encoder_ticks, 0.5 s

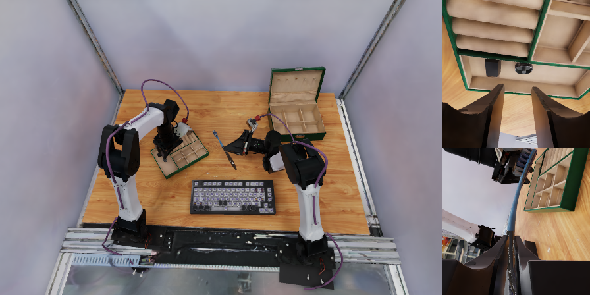R joints 22 131 59 77 -60 75, 360 17 97, 13 99 4, 32 -1 -95, 8. L joints -8 113 83 -62 -2 33, 329 288 47, -4 5 -100, -66 -75 -1, 30. Camera -146 -47 954, 50 9 -86, 13 -99 -3
2296,3538,2718,2919,1362,2898,8,1954,3331,2994,1338,2024,2426,30

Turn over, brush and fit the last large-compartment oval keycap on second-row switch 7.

2296,3538,2718,2919,1362,2898,0,1954,3342,2978,1344,2024,2412,30
